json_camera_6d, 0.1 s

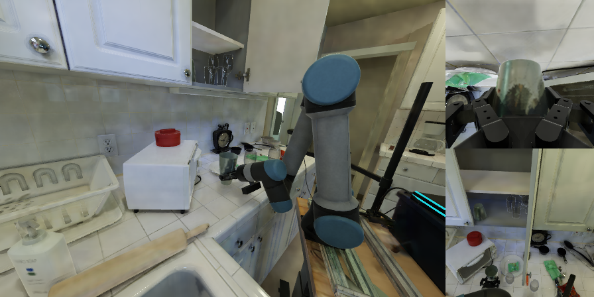R 21 131 754, -59 20 78, -77 15 -62, 67. Camera 429, 6 -95 -31
{"arm": {"position": [0.021, 0.131, 0.754], "rotation": [0.243, 0.968, -0.070, -0.772, 0.149, -0.617], "gripper": 0.067}}

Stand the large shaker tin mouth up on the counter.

{"arm": {"position": [0.020, 0.144, 0.757], "rotation": [0.243, 0.967, -0.069, -0.773, 0.150, -0.617], "gripper": 0.027}}
